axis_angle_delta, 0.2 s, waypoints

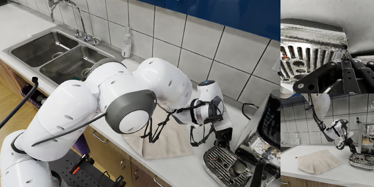R 570 -458 37, -10 -54 -84, 98 -18 0, 0. Camera 2 -362 832, 58 39 -72, 56 -83 0

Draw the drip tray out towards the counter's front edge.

position: -2.0 -0.1 -0.1; rotation: 0.92 0.03 0.39 1.0; gripper: 0.0
